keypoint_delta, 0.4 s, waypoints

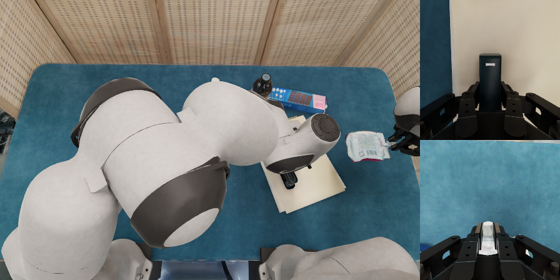R 552 716 271, 0 100 0, 2 0 -100, 15. L 260 850 234, 0 100 0, 94 0 35, 28. Camera 881, 2 93 36, 100 -2 0

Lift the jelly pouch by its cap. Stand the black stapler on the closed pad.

R500500500501499486500499516 L501488499539500515462500486
